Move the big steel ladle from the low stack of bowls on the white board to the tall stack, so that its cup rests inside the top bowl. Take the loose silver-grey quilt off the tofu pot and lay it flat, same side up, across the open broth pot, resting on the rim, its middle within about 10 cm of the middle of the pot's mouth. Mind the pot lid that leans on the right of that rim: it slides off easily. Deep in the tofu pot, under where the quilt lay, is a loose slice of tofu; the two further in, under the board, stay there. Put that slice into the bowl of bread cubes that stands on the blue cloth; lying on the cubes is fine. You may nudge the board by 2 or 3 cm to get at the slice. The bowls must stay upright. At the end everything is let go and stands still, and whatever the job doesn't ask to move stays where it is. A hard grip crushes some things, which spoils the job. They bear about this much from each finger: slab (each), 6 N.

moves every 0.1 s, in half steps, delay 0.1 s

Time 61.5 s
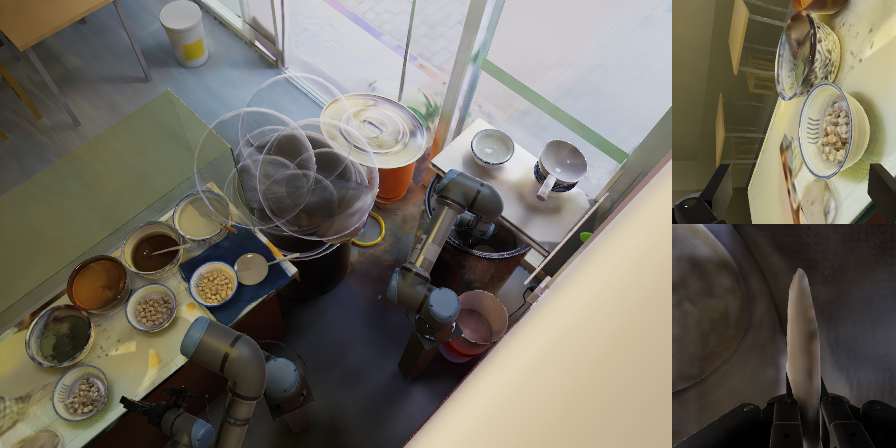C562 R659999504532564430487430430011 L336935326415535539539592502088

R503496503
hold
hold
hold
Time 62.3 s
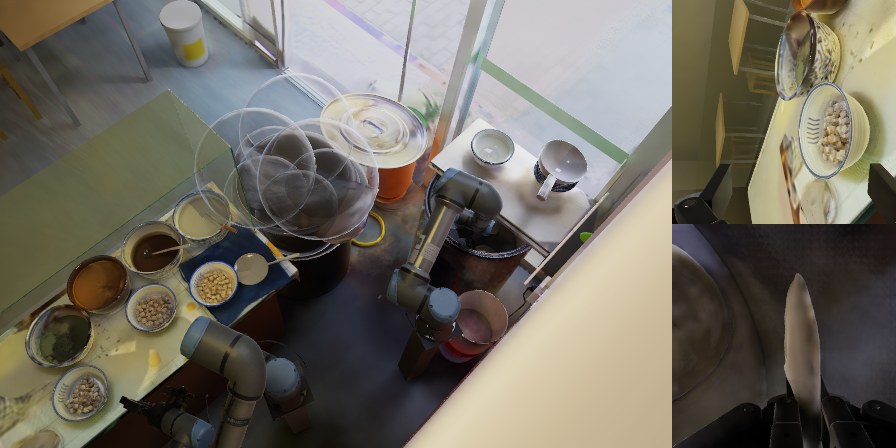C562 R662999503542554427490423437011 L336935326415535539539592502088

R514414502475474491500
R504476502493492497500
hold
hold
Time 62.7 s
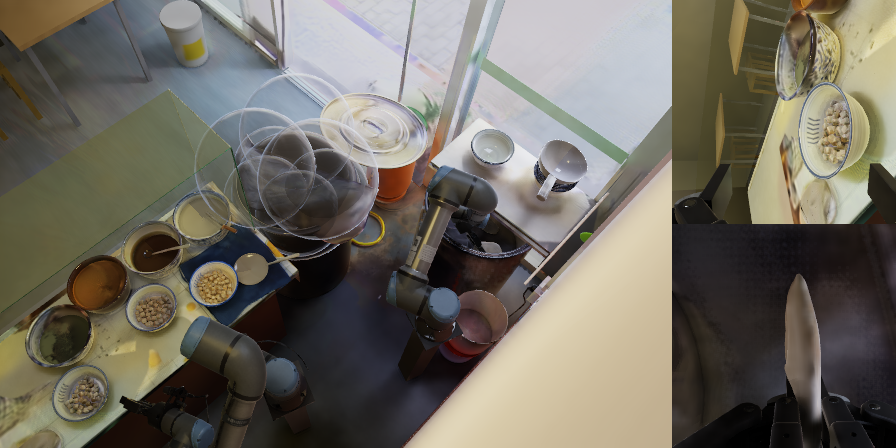C562 R665999503556540427494414449011 L336935326415535539539592502088

hold
hold
R493502497504502502500
R475502491515508506500
R454500486530514511500
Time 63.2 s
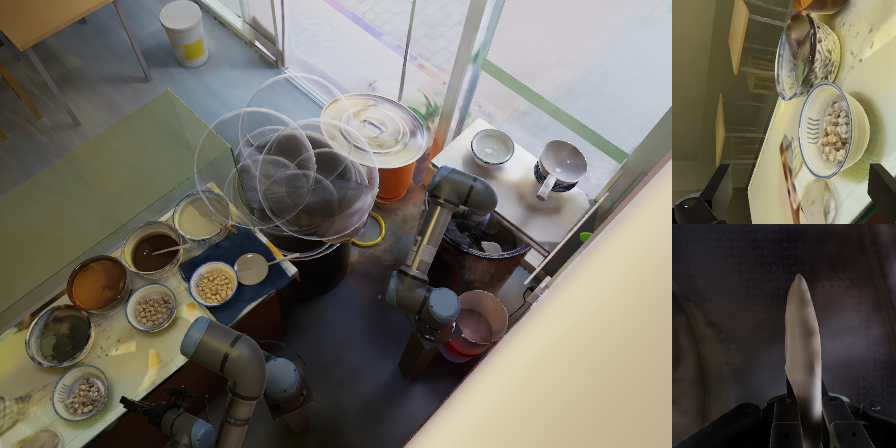C562 R664999502555541427494415448011 L336935326415535539539592502088

R441496490542516514500
R441494494542514514500
R459494499530508511500
R480496502514504504500
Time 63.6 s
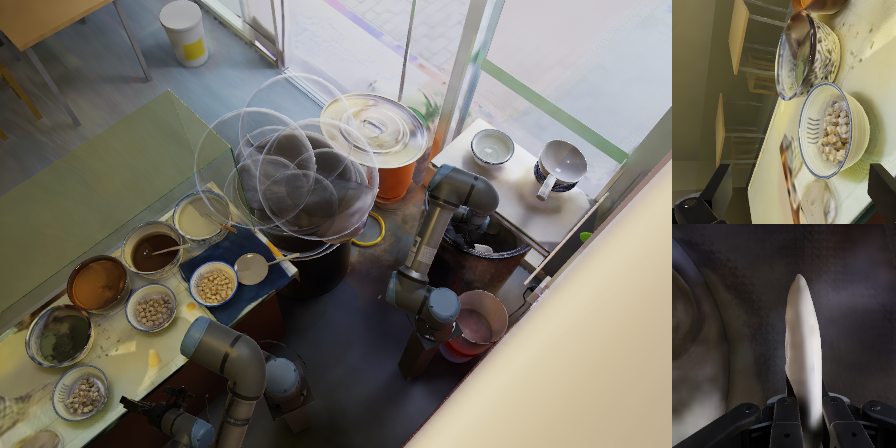C562 R654999501545561435495428430011 L336935326415535539539592502088

R497498503
hold
hold
hold
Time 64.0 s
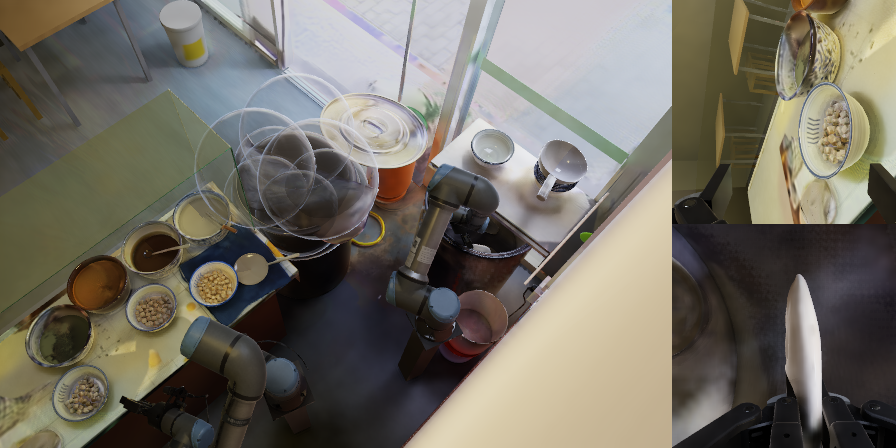C562 R653999501544563436495431428011 L336935326415535539539592502088

R501500503501498503500
R502502510504488506500
R507502518509476510500
R509498528512466512500
R512490533512460512500
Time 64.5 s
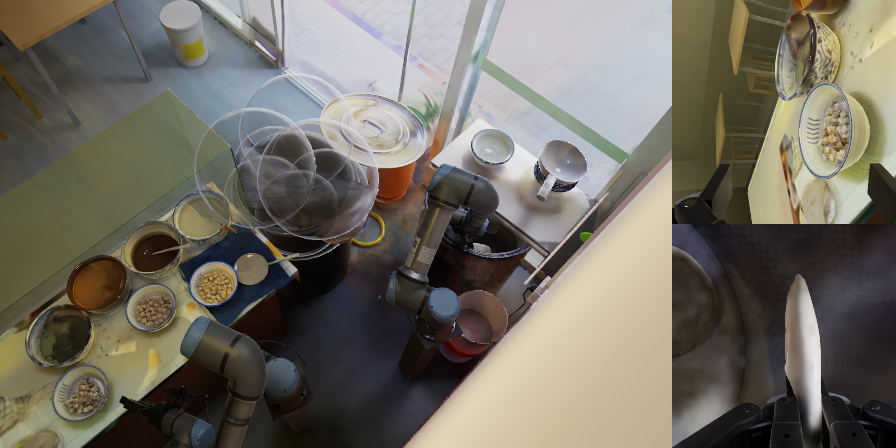C562 R654999503547567443505433426011 L336935326415535539539592502088

R511484535511458509500
R511478531510458507500
R508476526507464503500
R504482515504476502500
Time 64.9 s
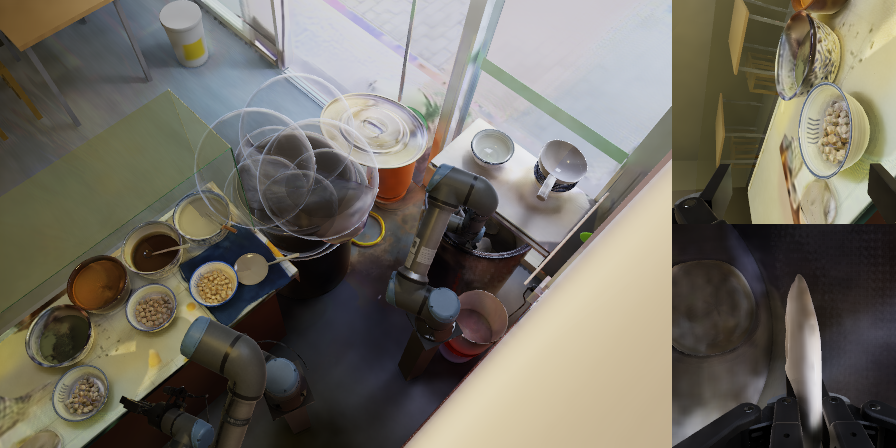C562 R656999509555574461528439425011 L336935326415535539539592502088

R500490509502490501500
R501496503
hold
hold
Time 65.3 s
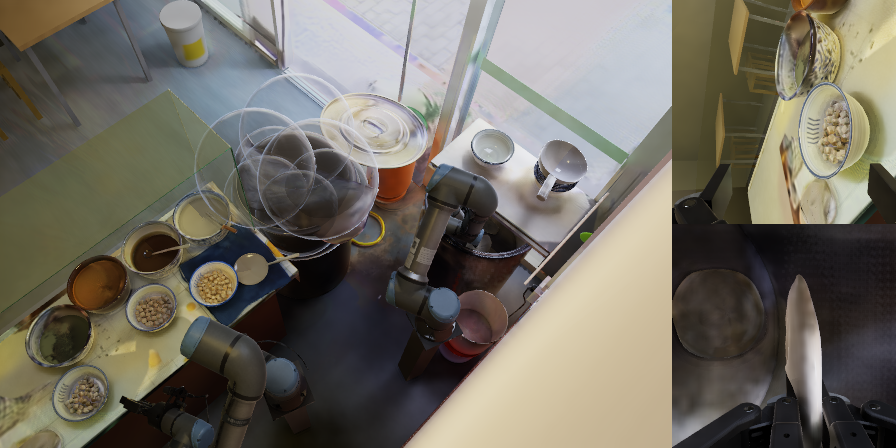C562 R656999510557574466534440427011 L336935326415535539539592502088

hold
R495490507500496500500
R481466522502488501500
R459434543503474503500
R433398563505460504500
R407370573504446506500
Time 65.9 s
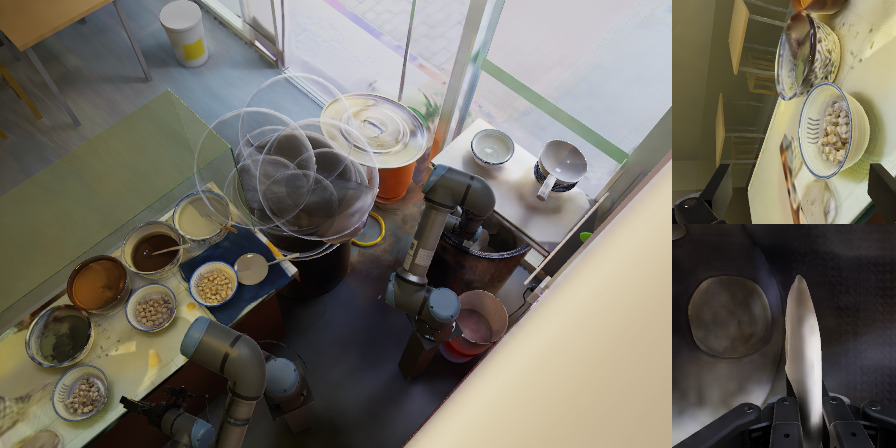C562 R652999515560575472541442430011 L336935326415535539539592502088

R385344574505436504500
R362326566503426503500
R344318552504420500500
R329314532503416497500
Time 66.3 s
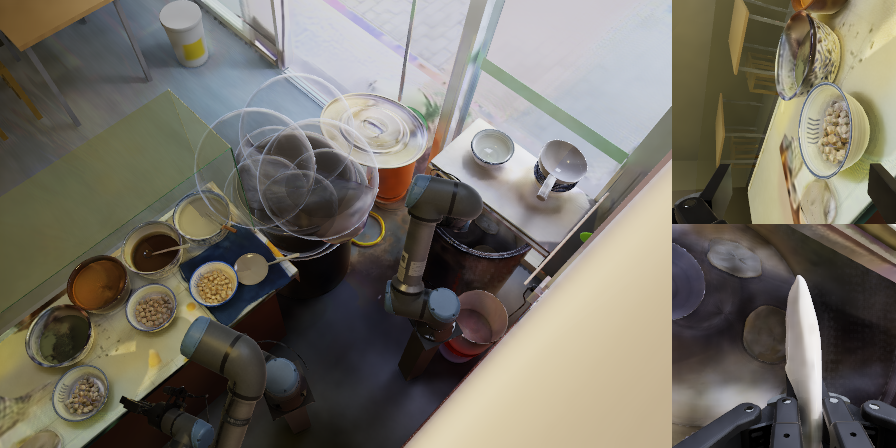C562 R630999527563577500568444452011 L336935326415535539539592502088

R323316510504414495500
R325324487506414492500
R332338464507416490500
R346354448508422486500
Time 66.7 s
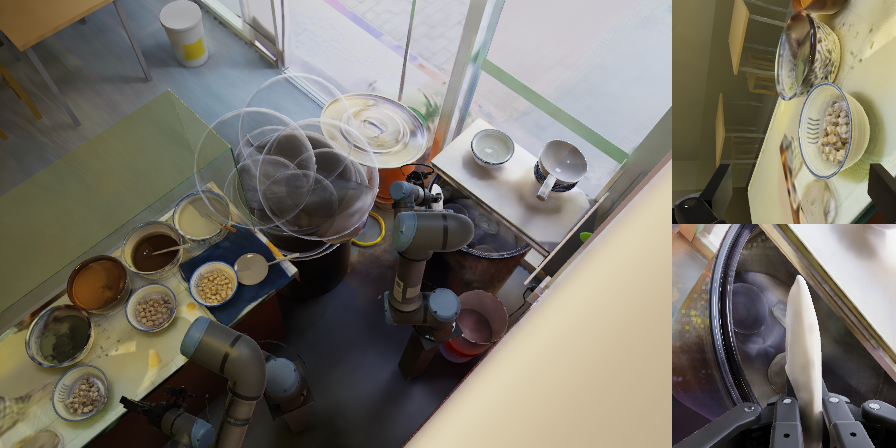C562 R599970529557575535581442491011 L336935326415535539539592502088

R365372439508428486500
R386394437510438487500
R410418441509448489500
R434442451507462490500
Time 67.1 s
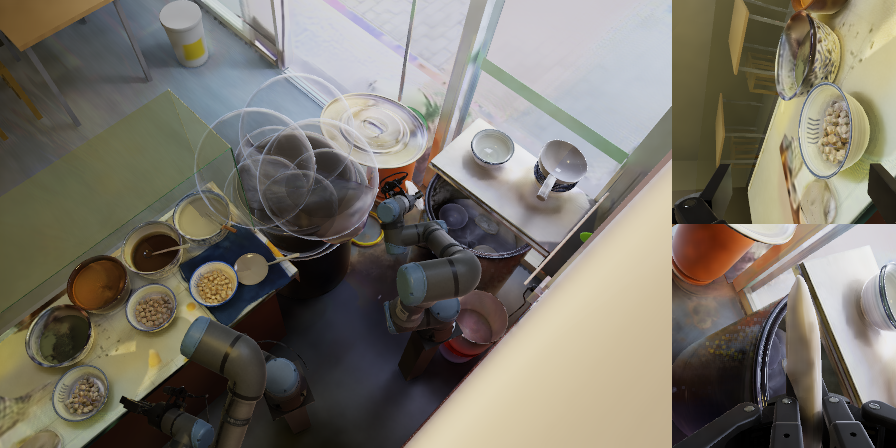C562 R575948518541568561573436522011 L336935326415535539539592502088

R462466468503476493500
R482486486502490496500
R495498496
hold
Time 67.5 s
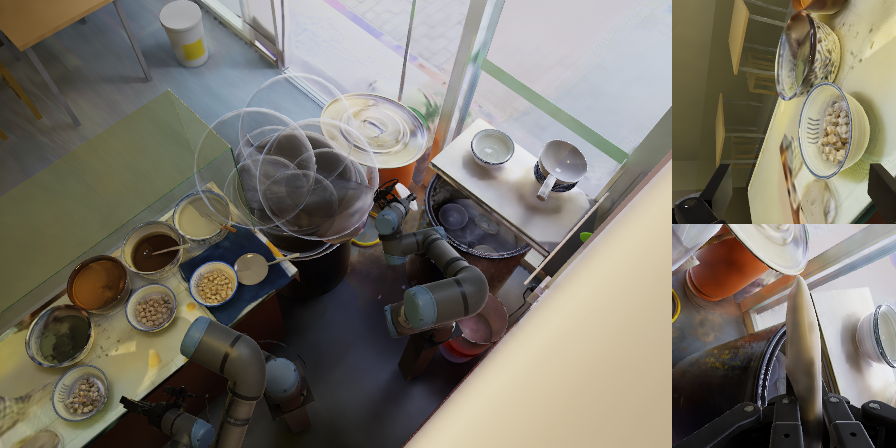C562 R568941513535565568567432530011 L336935326415535539539592502088

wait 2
R489500506500496500500
R453498519496482498500
R399494537495464496500
R339492549492444492500
R286494550493428490500
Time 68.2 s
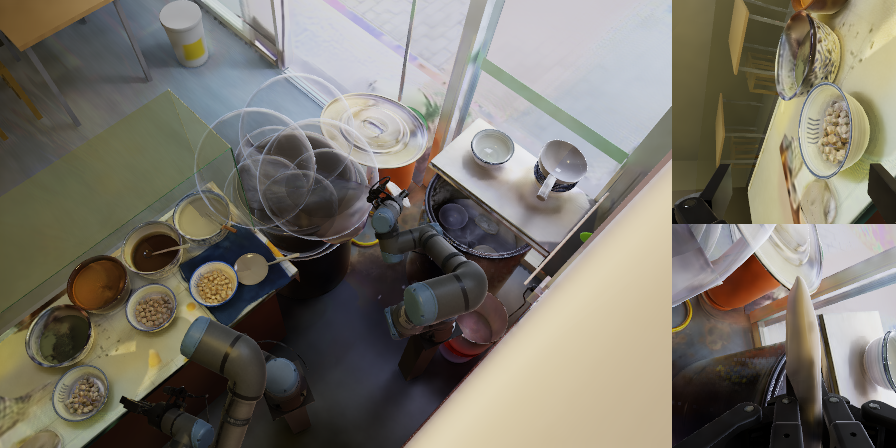C562 R557941517526565571560432541011 L336935326415535539539592502088

R234496539492412488500
R191500513495402487500
R290502500498434490500
R273506475500430491500
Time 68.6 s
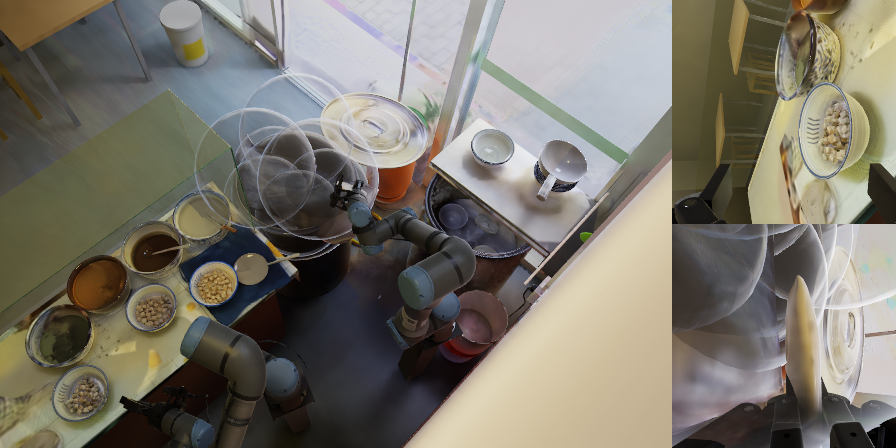C562 R510940522492568573526431567011 L336935326415535539539592502088

R234512440505416489500
R259508442504426491500
R264516410506426492500
R245520373510418493500
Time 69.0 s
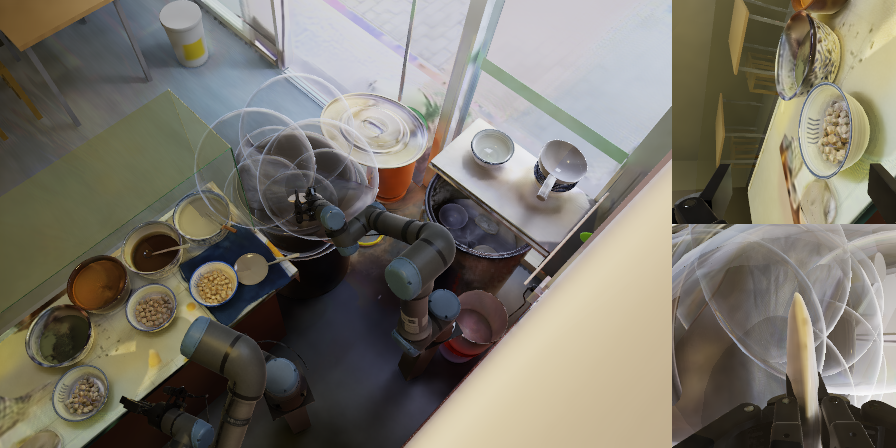C562 R469942513465568564490429570011 L336935326415535539539592502088

R272520383510426493500
R292524361511428494500
R293526329515424496500
R317524345512432499500
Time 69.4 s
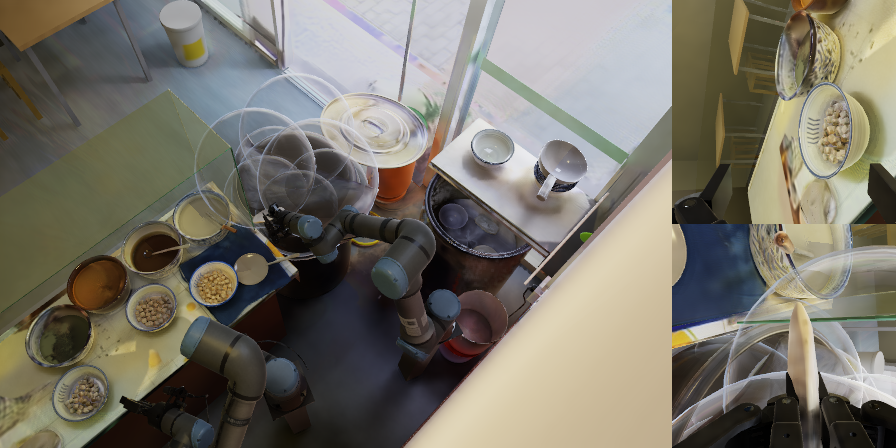C562 R429945491441566546458426552011 L336935326415535539539592502088

R352528344511442500500
R364528336513442501500
R336534286516428503500
R389528334514446504500
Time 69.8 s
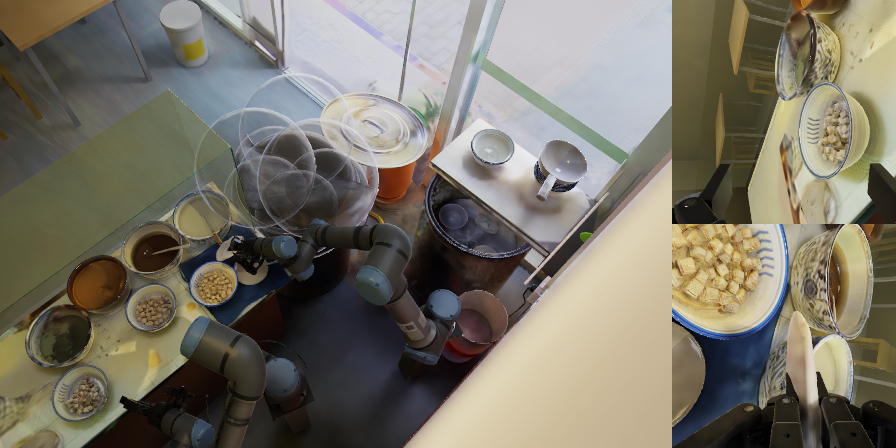C562 R398951458426563523441423524011 L336935326415535539539592502088

R435518393507468503500
R474508454504486502500
R491502490
hold
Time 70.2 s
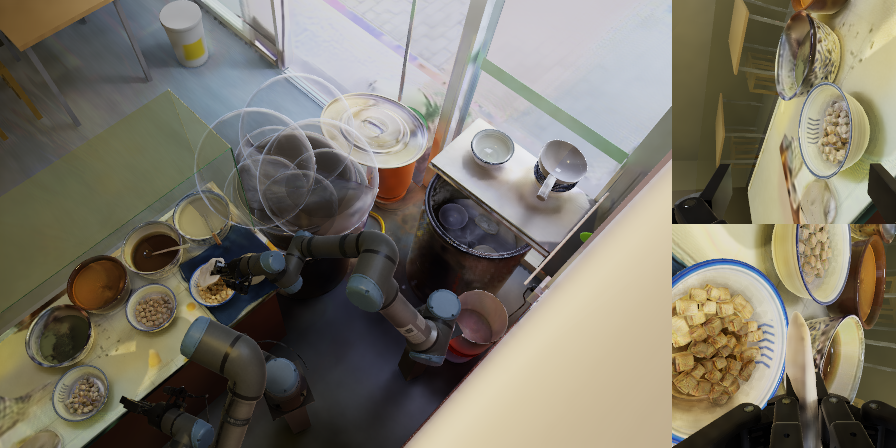C562 R387954440422561511439421509011 L336935326415535539539592502088

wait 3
R490520502499500493500
R474564504496500479500
R462604503495500467500
R465598500496500470500
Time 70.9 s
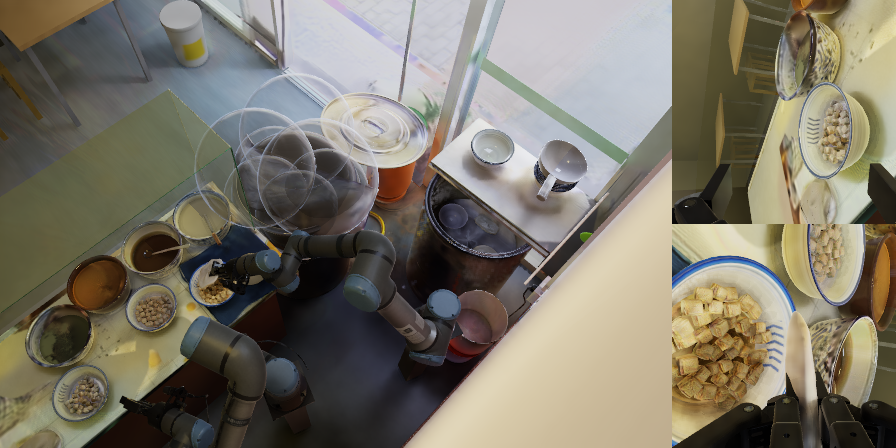C562 R384960441427567510433426510011 L336935326415535539539592502088

R483554499498500484500
R496516498
hold
hold
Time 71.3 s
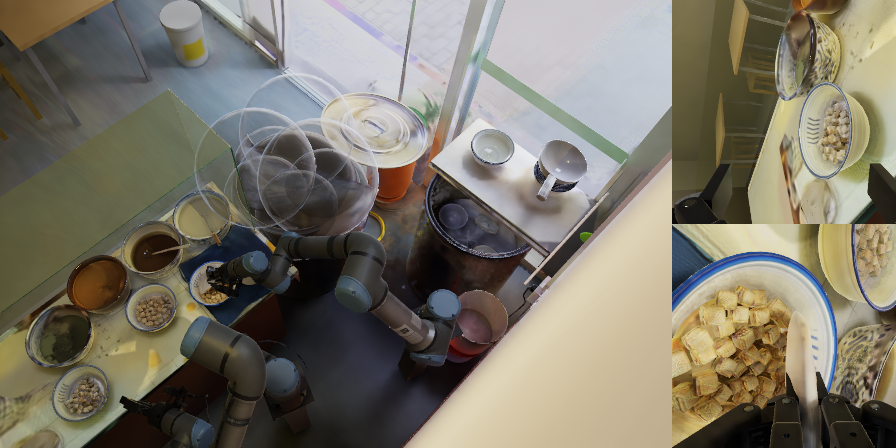C562 R380970441434574509426433510011 L336935326415535539539592502088

hold
R503500499500500500522
R505500498502500501522
R514500497502500501521
R523500497502500501508
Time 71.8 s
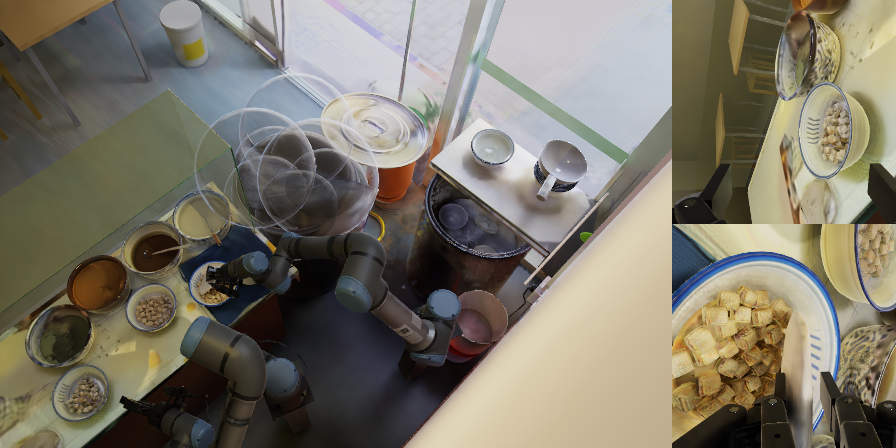C562 R381970441434574509426433510029 L336935326415535539539592502088

R530498496
R529498498
R530498496
R529498498
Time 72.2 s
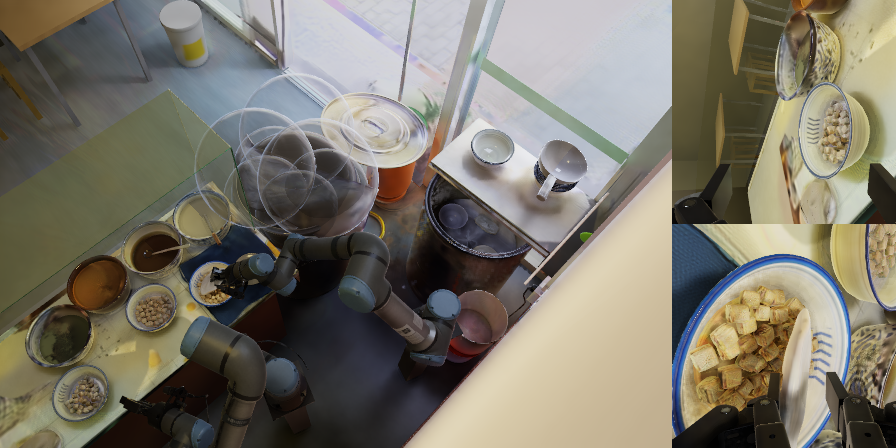C562 R386970440434574510426433510033 L336935326415535539539592502088

R530498496
R529498498
R529500498
R529498498
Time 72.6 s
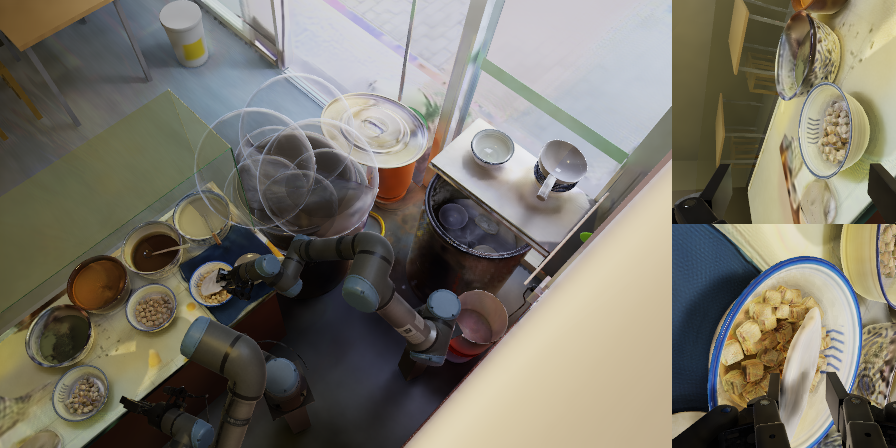C562 R392971439434574510426433510033 L336935326415535539539592502088

R528494497
R528492497
R518492499
R513486499500500500506
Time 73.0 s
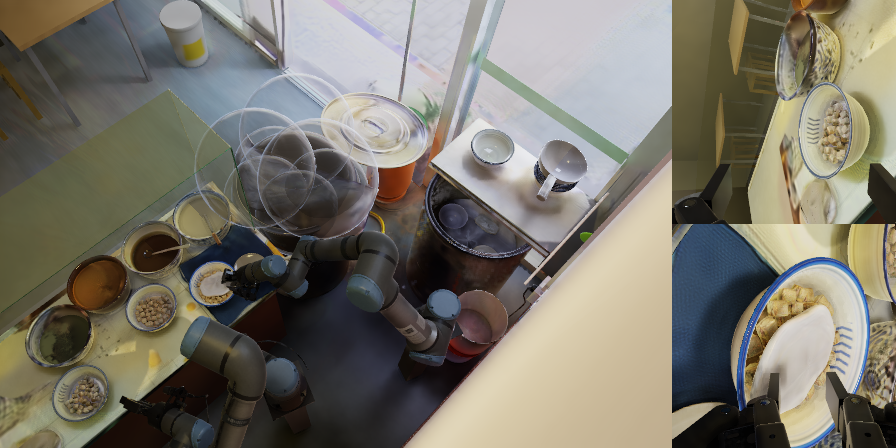C562 R397970438434574510426433510033 L336935326415535539539592502088

R509478500500500500506
R512472499498500499510
R512470499500500500505
R512470499500500500509
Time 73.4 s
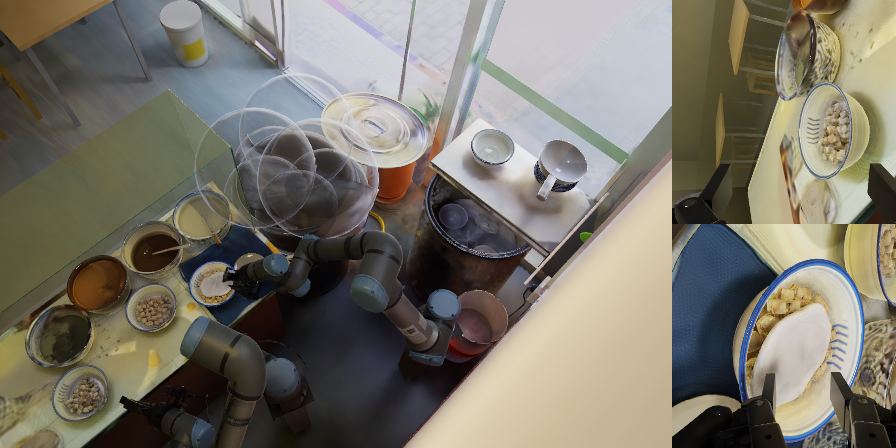C562 R398967438434574509426433510042 L336935326415535539539592502088

R511470500500500500505
R509470500500500500510
R509468500500500500505
R507480499500500500505
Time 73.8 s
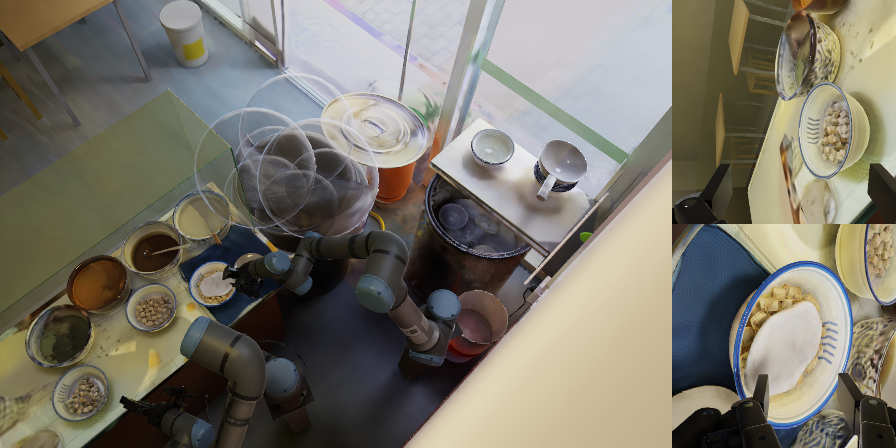C562 R400962438434574509426433510052 L336935326415535539539592502088

R503490499
hold
hold
hold
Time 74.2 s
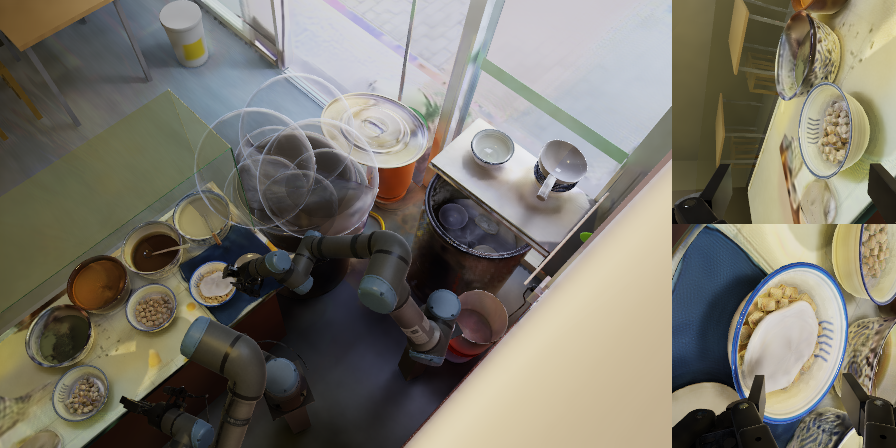C562 R401960438434574509426433510054 L336935326415535539539592502088

hold
hold
hold
hold
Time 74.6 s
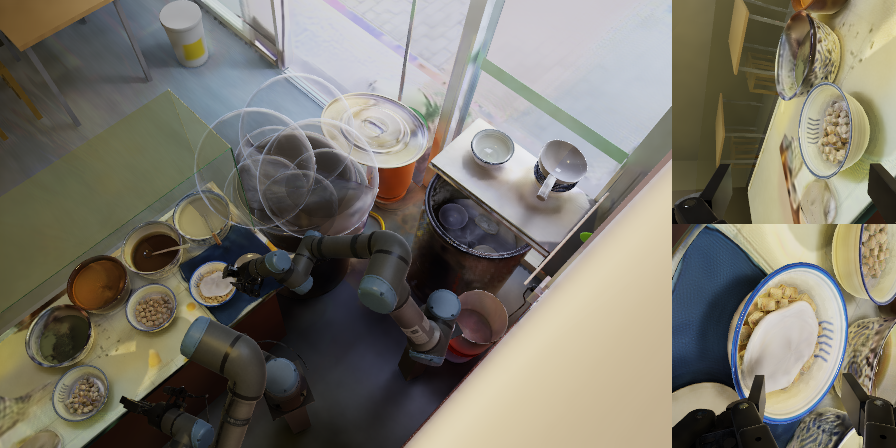C562 R401960438434574509426433510054 L336935326415535539539592502088

hold
hold
hold
hold
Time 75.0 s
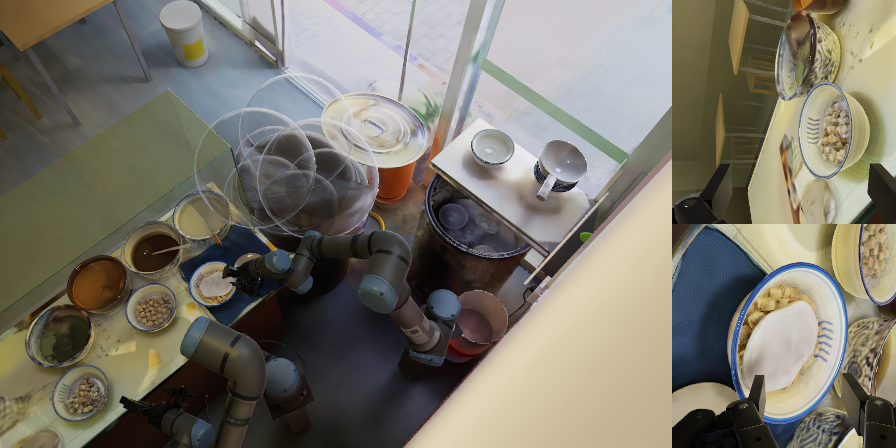C562 R401960438434574509426433510054 L336935326415535539539592502088

hold
hold
hold
hold
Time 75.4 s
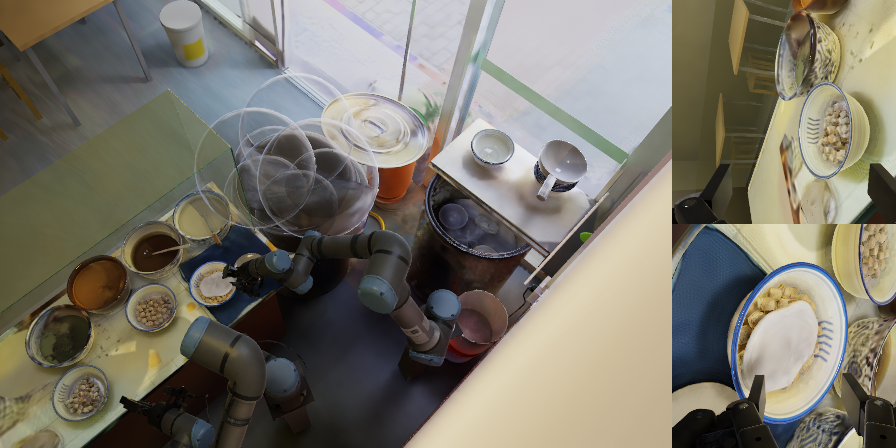C562 R401960438434574509426433510054 L336935326415535539539592502088

done
